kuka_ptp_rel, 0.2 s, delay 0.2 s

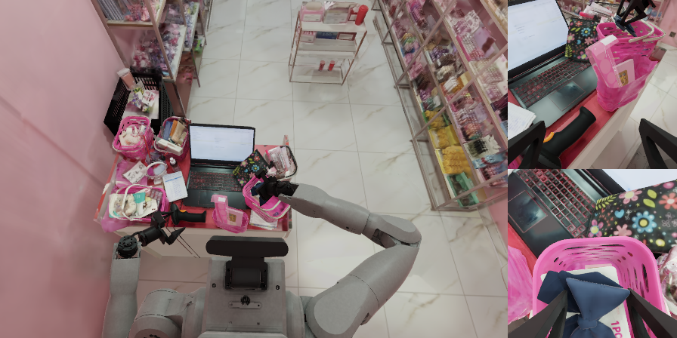R joints -67 -53 90 114 -85 -38 -20, 547 -53 183, 42 46 -78, 74 -68 0, 57. L joints -38 26 32 -133 17 28 59, 347 307 240, 61 -67 -43, -74 -68 0, 89. Camera 30 -6 1318, 48 -1 -88, 3 -100 2

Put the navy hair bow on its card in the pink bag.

R: PTP_REL {A1 2.58, A2 1.15, A3 -0.59, A4 4.66, A5 -0.46, A6 6.15, A7 -10.34}
R: GRIP(46.5)
